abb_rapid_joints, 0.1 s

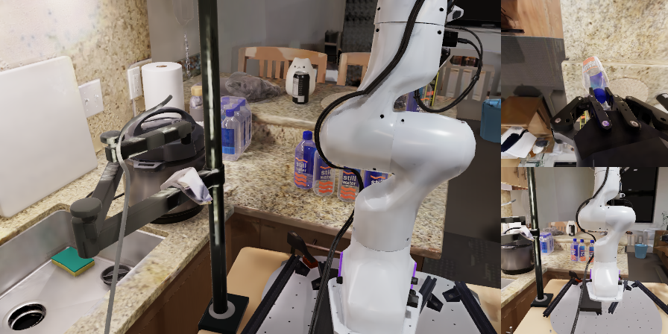R joints -5 13 -4 -103 3 134 -2, 693 -98 482, 30 -5 -95, 11 99 -2, 28. Camera -768 47 823, 87 24 -43, 27 -96 0
MoveAbsJ [-4.7,13.4,-3.9,-103.0,3.2,134.0,-2.1], vmax, fine, tool0;
g_MoveTo 28.5;

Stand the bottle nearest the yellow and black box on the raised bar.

MoveAbsJ [-5.1,27.5,-3.1,-86.3,5.0,130.7,-3.7], vmax, fine, tool0;
g_MoveTo 0.4;
